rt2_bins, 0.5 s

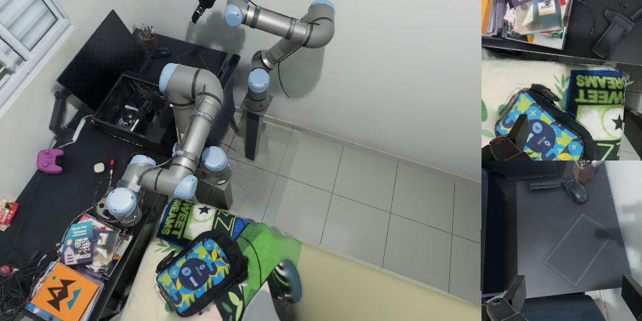R 377 -318 627, 50 -1 -87, 0 -100 1, 87. L 115 671 554, 21 15 -97, 26 -96 -9, 88. Camera -317 621 1548, 16 -33 -93, -90 -44 0

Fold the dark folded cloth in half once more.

0 128 128 128 128 128 128 1 23 162 90 119 141 143 0
